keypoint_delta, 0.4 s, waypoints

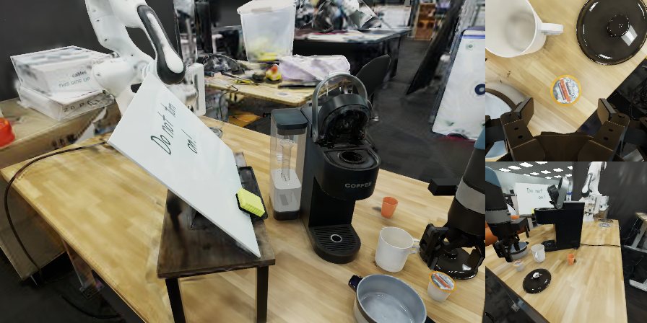R 414 487 420, 0 100 0, 100 0 -2, 76. Camera 589, -1 49 87, 100 2 0

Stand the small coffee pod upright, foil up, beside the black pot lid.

R500487500496499501505499500
